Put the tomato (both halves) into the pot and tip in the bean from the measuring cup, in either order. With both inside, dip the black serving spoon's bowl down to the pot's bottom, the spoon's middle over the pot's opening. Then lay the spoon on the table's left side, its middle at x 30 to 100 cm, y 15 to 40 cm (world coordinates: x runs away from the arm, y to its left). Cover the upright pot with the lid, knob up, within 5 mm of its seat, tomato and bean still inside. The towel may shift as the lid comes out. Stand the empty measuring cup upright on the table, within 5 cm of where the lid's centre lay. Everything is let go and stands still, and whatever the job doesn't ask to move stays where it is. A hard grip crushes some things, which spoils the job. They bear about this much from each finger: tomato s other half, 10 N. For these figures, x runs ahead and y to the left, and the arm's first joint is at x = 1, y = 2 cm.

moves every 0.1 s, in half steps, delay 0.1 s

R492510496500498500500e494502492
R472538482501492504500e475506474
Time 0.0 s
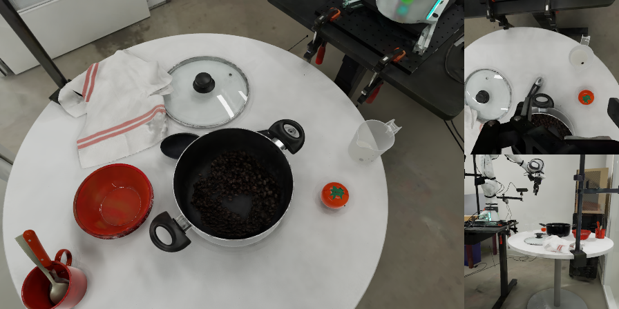C563 R564567330503596528565519426088e610466413

R442582462499484508500e449514446
R413636440499472511500e417526413
R402690420498462510500e385544385
R409732407495452504500e360566367
R441680427496462498500e387558399
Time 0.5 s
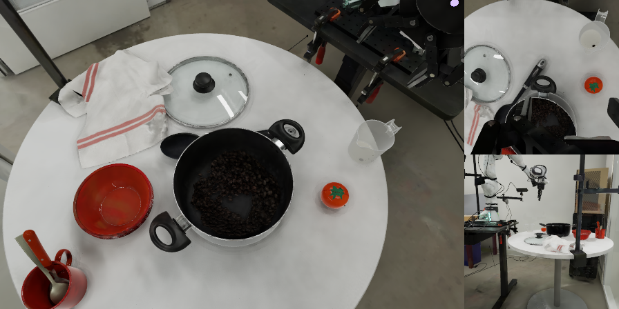C563 R551589322491596526574524437088e600470403

R460688421492458494500e379574403
R479692410484452490500e376590411
R505708400476444487500e370610416
R538716403472446479500e366626422
R559700411471452475500e375628435
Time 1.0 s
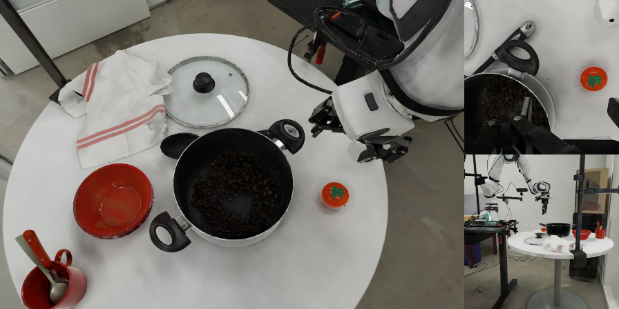C563 R549627309490598514590515459088e580484387

R562658425472462476500e396616454
R546602440479472481500e426586474
R524548457485482489500e455550490
R504512468491490495500
R495492475493494498500
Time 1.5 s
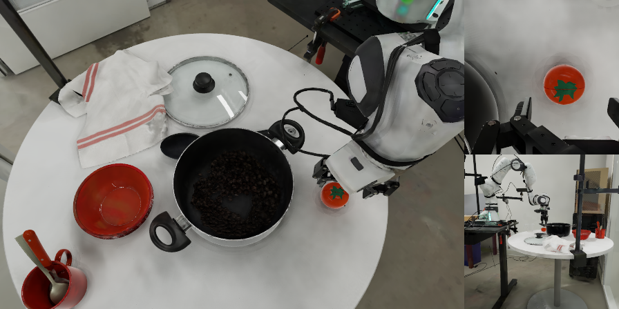C563 R558650302500600503596501473088e566500379

R495488481494494500500
R497490487494494500500
R497492490496496498500
R496494493
R498498494
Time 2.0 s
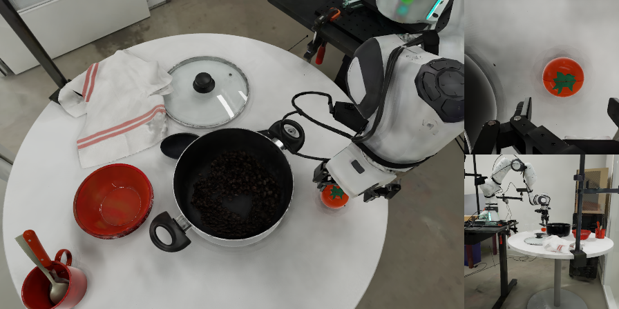C563 R558648300500600501597500474088e565500379

hold
hold
R503504497
R503504497
R502504499
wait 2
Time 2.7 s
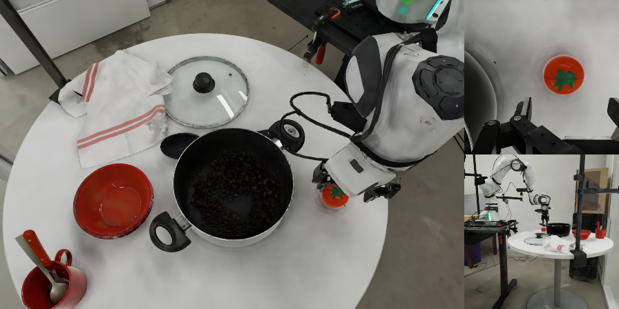C563 R557648299501600500597499475088e565500380

hold
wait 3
R501528502
R501558502
R500586500
R499604498
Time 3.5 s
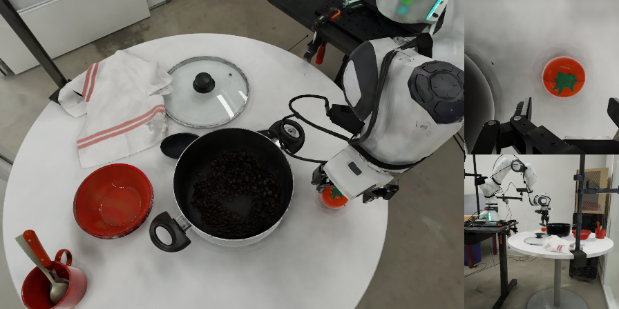C563 R558653300501600500597499477088e563504378

R499584496
R499558493
R495528491500504506500
R492506494500504506500
R492496496500504506500
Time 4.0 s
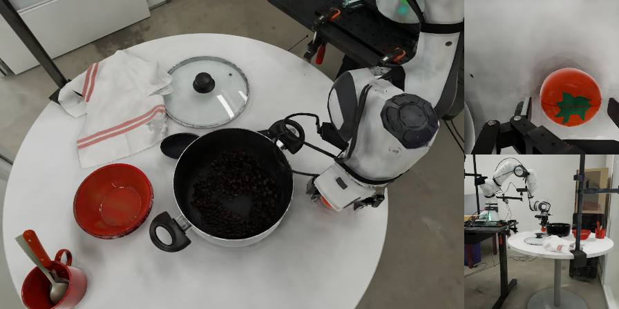C563 R558665300502600500597498477088e561512374

R493494498500506506500
R494494500501506504500
R496494501501506504500
R496494501501504504460
R496494501501502504460
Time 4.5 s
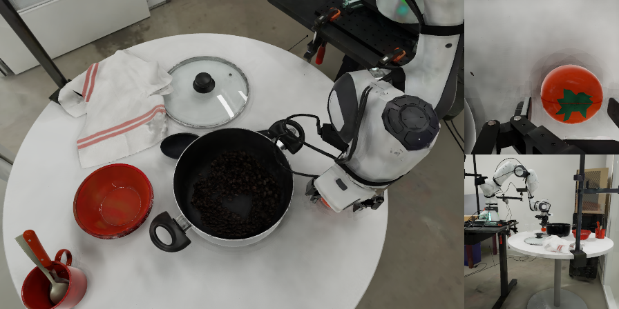C563 R558665299501600500597499476087e562512373

R497494503500500503460
R495492504500500503460
R497492505501500502460
R500492506500500500460
R502494506500500500460
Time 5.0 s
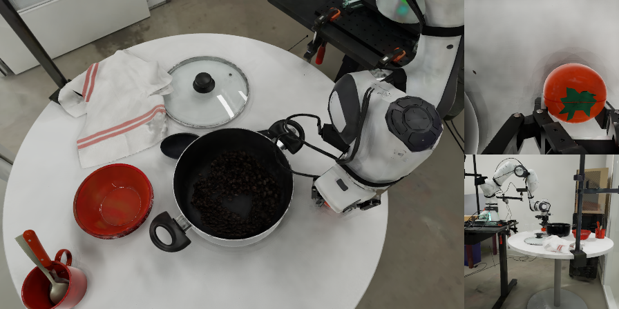C563 R557664299500600500597500475054e562512372

R502496506502500499460
R504498507
R505498509
R504498507
R502498506
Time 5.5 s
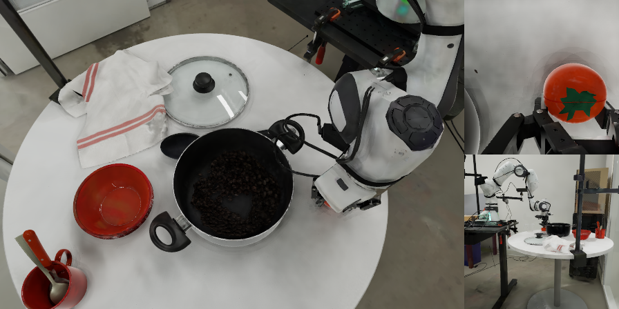C563 R557664299500600500597500475054e563511373

R498452504
R494408502
R482368500
R473344502
R456346503
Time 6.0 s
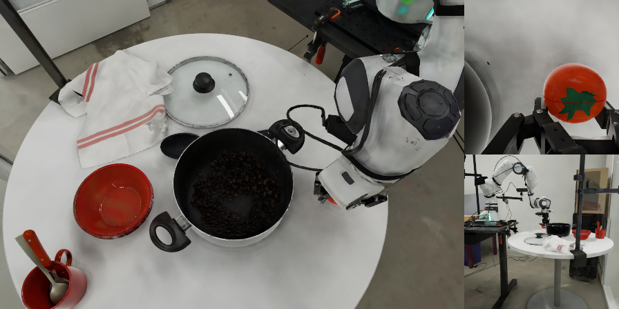C563 R555650298499600500596501474054e564504378

R444356502
R439388499
R438414495499496496490
R434442487498496494490
R428460479499496493490
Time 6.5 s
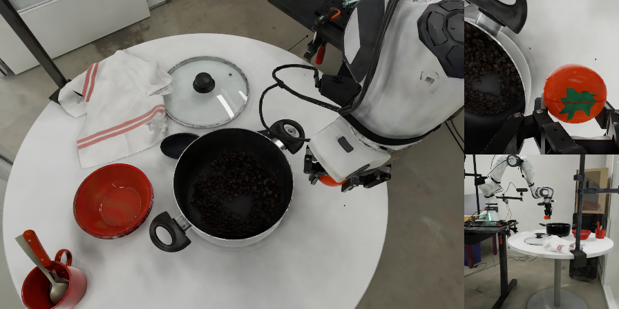C563 R543628299497600501596504474054e567492388

R417476470498496491490
R412490464498498491490
R410510458495498491490
R410532455497498490490
R412556454495498488490
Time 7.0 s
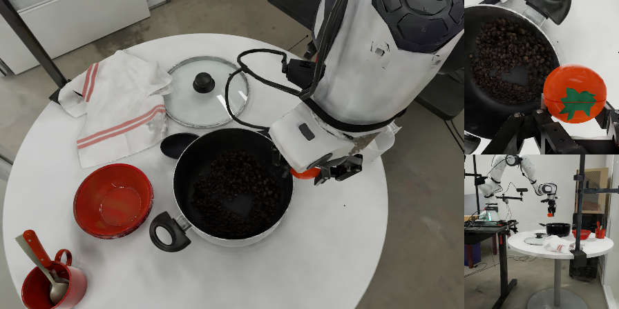C563 R528623299495600502596505474054e564493390

R412570454495498488490
R415582454495496488490
R419588456495496491490
R422592456496496493490
R423594458498496494490
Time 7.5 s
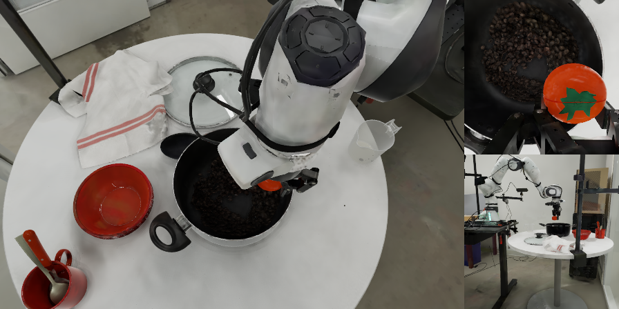C563 R515633296499600501596502473054e556504387

R427598460
R428600461
R446580464
R452580467
R457576471
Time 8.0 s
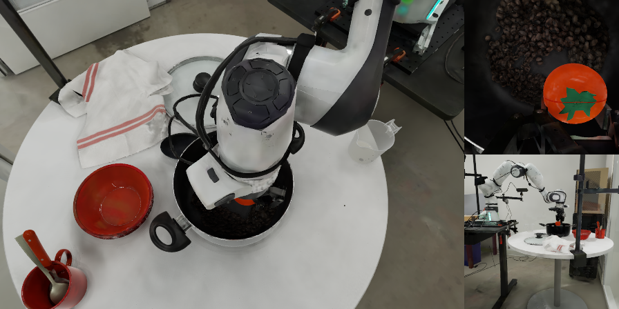C563 R506645293500600500596500473054e551516383

R458574475
R466562479
R472560482
R477556482
R482554484
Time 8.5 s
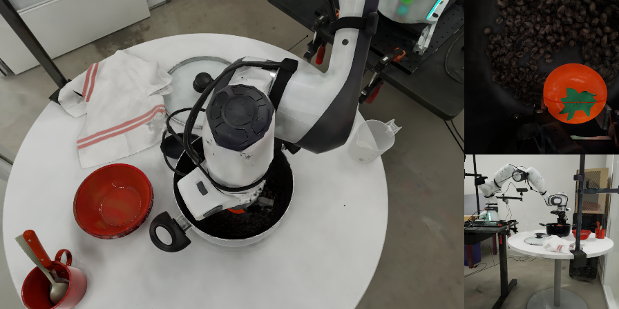C563 R502652292500600500596500473054e550524381

R482552484
R484550484
R483550486
R483550486
R483548486
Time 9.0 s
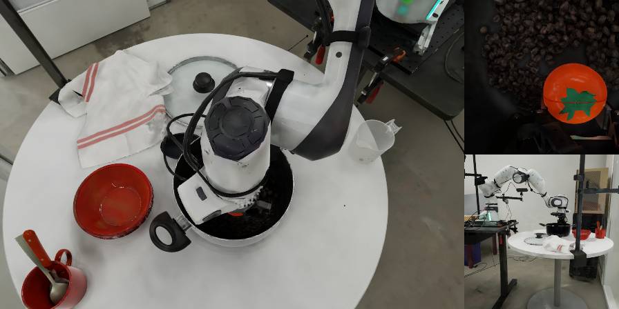C563 R502656292500600501596500473054e549527380

R484542484
R484538484
R484532484
R484530484
R484530484
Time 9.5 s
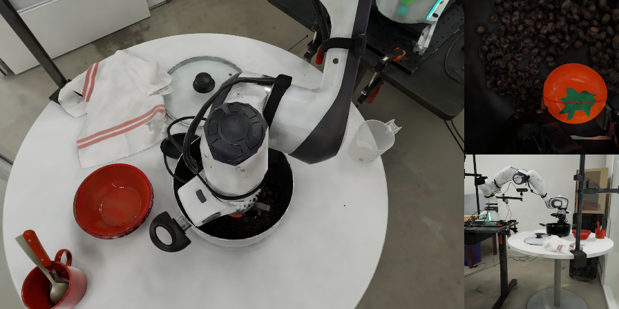C563 R502657292501600501596500473054e549529379

R486530486
R486528486
R485522489
R484510490
R486498493
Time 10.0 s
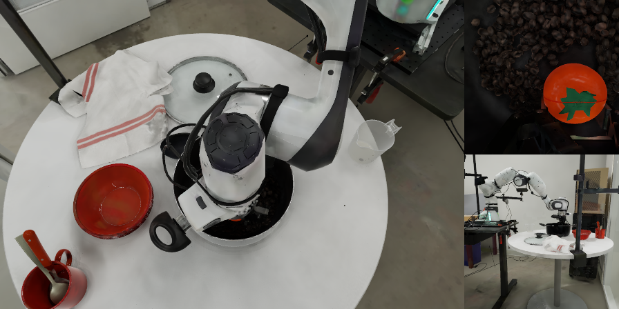C563 R501662291501600501597499476054e549533378

R492492496
R499490498
R504492502
R505494503
R507494505
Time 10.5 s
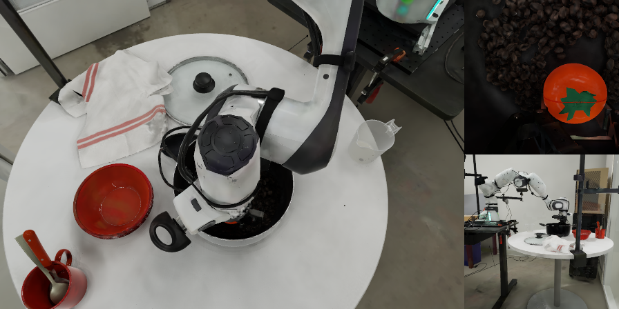C563 R499662290500600500597500476054e549534378

R505494506
R505494506
R505494506
R504494505
R504494505
R504494505
R505496503
R505498503
R505498503
R503500503
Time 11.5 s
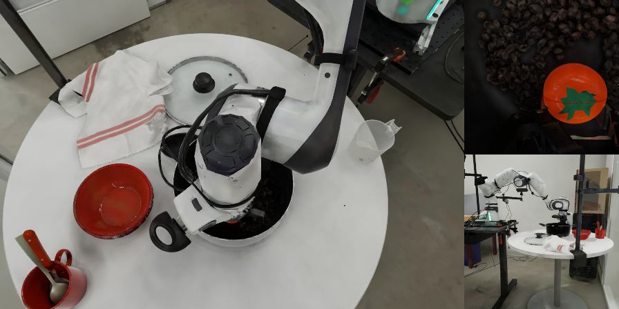C563 R500661290500600500597500476054e549534378

hold
hold
hold
hold
hold
hold
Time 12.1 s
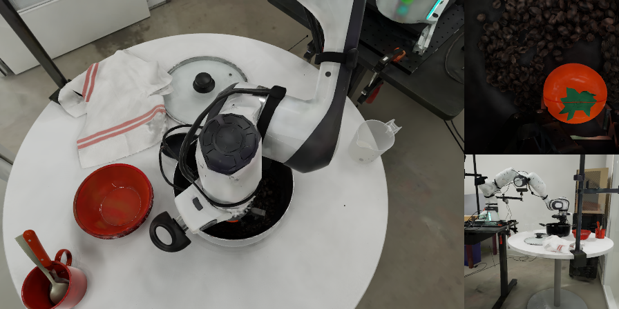C563 R500661291500600501597500476054e549533378

hold
hold
R503500497
R503500497500502500519
R502500496500502500519
R500500497498500501519
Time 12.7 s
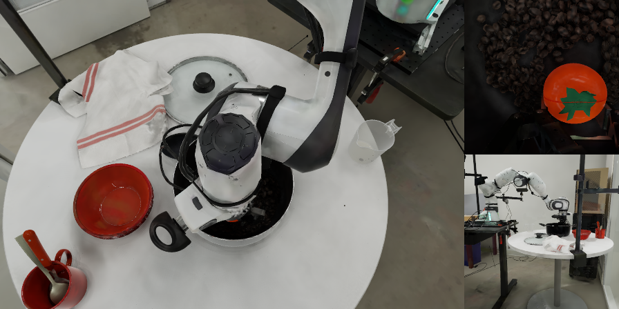C563 R500661291500600501597500475058e549533378

R500500497498500501514
hold
hold
hold
hold
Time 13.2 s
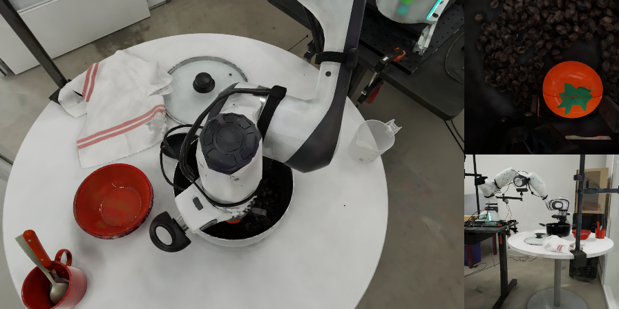C563 R500661290500600500597500475072e549533378

hold
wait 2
R497500503
R497454503
R497408503
R509366508504506499500
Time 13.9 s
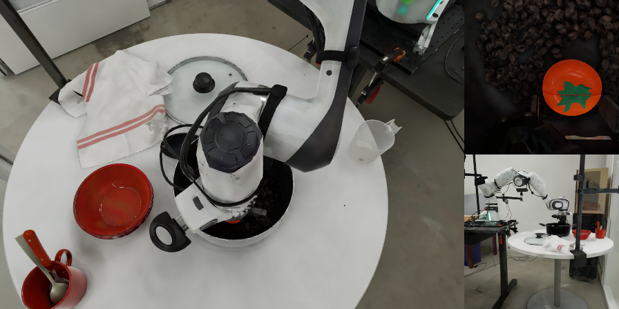C563 R499658289499600499597501475072e549529379

R527344517507514496500
R553364532513524494500
R572396539515534493500
R588434546518542490494
R594460547519546489494
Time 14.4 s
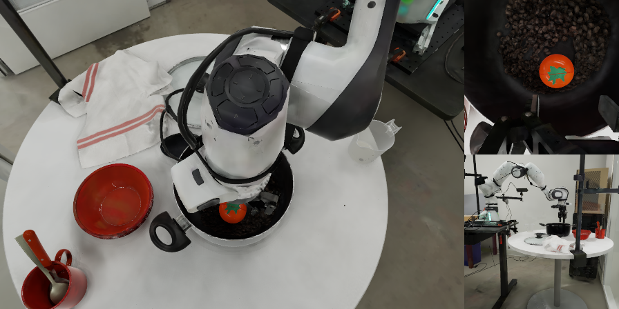C563 R505635293499600505592503460072e553513382

R595474545519548489491
R594478541519550489500
R593480537518550487495
R591482536518552487500
R589486535517552486495
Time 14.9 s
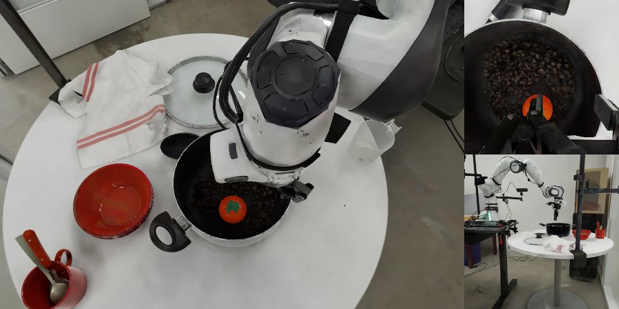C563 R521632301509598515575504433061e558504384

R588490533517550486500
R588494533516550484495
R587494532514550483500
R588494530513550484495
R587494532511550483500
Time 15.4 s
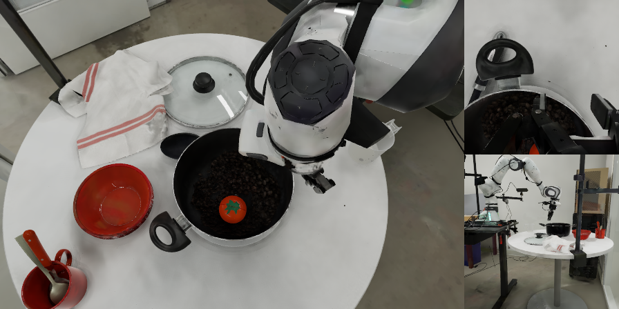C563 R537633308523595519549506413056e561500385

R587492532510550481494
R585492530507552481500
R583492527505552481494
R585494523503552482500
R586492522500552482495
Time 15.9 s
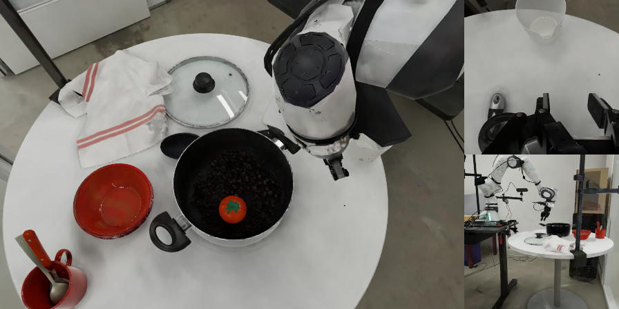C563 R553634317539590517519510402047e562495389

R585492520500552482500
R579490517497550481495
R568488513497544484500
R556488508497536487500
R537486498495524491500
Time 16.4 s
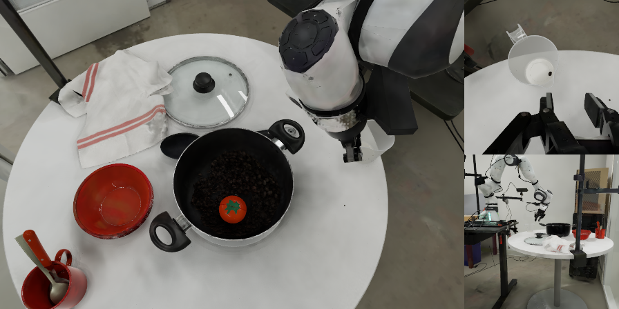C563 R567636323552585505491511401042e563491394

R529484491495520494500
R527484485495520494500
R524484482495518494500
R523484484493516495500
R519484482493516495500
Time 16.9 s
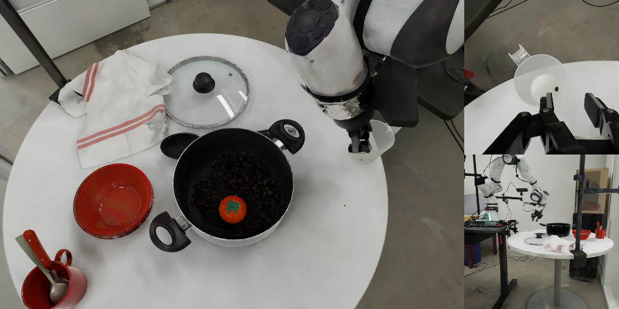C563 R573636326555583500481513403042e563490396

R517484483493514495500
R516484482493514495500
R513482481493512495500
R508482478492510496500
R502482475493506498500
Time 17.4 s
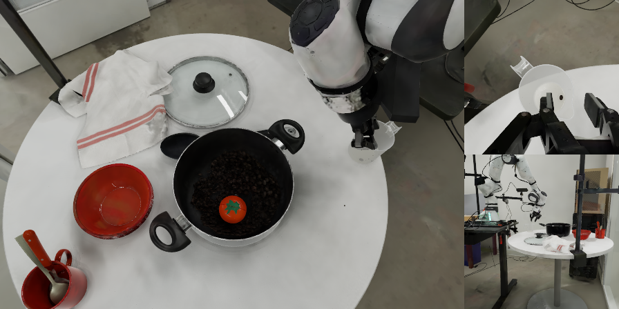C563 R576636328557582496474513404042e563489398

R498482473493504498500
R497482471492502499500
R497482469492502499500
R497482469492502499500
R497484474494500500500
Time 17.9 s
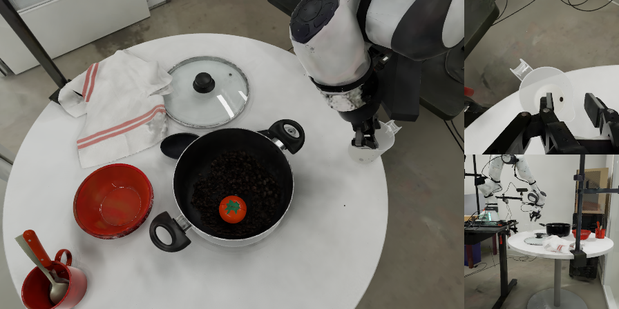C563 R577635327557582494472512405042e563488399

R495488481
R494494487
R495498491
R499500496
hold
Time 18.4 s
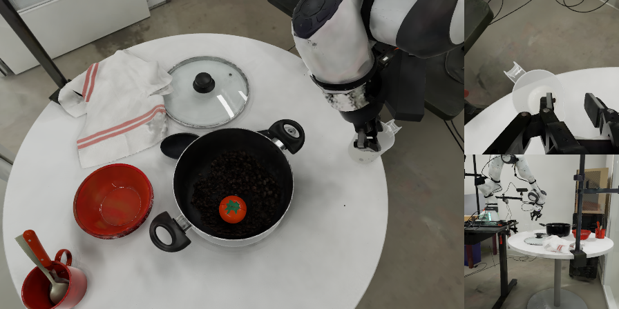C563 R576634324556582492472510405042e564488399

hold
R503504500
hold
R502504499
R500504500
